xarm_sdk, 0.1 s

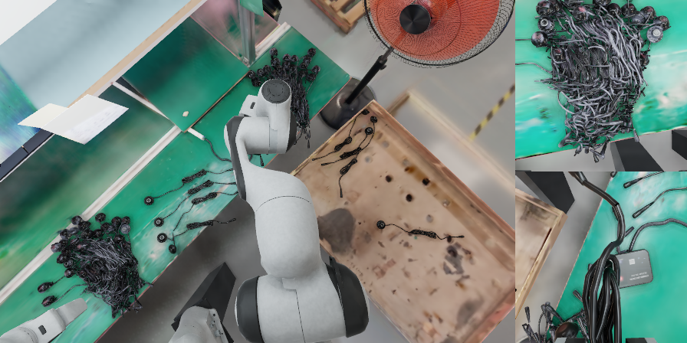R 439 -441 416, 4 0 -100, 84 54 4, 21. L 307 397 453, 4 -3 -100, 0 -100 3, 78. Camera 226 -239 1246, 13 -10 -99, -59 -81 0
right.set_servo_cartesian([439.0, -440.7, 415.9, 178.0, 1.2, 122.5])
right.set_gripper_position(230)
left.set_servo_cartesian([307.3, 397.1, 453.0, 178.3, -2.2, 0.3])
left.set_gripper_position(849)

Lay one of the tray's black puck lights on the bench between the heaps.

right.set_servo_cartesian([478.4, -407.0, 417.1, 178.4, 0.2, 122.6])
right.set_gripper_position(125)
left.set_servo_cartesian([307.3, 397.1, 452.8, 178.3, -2.3, 0.3])
left.set_gripper_position(850)
